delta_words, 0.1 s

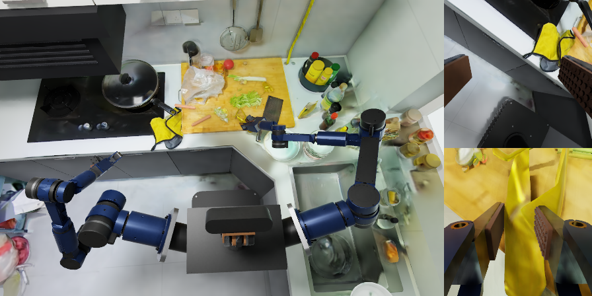R 132 1228 607, -40 79 46, 75 0 66, 26. L -458 960 295, -3 83 55, 78 -33 53, 75. Camera 1274, 0 94 34, 100 -1 0

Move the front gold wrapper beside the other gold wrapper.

R up 7 close 6 L right 0 tipaway 0
